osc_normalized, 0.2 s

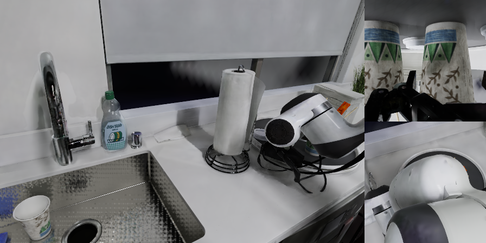R 636 -121 94, 50 -79 -35, 84 54 0, 88. Camera 134 561 449, 83 -35 -42, -37 -93 5

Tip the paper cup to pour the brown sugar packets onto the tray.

[0.034, -0.073, -0.032, -0.003, -0.003, -0.035, -1.00]
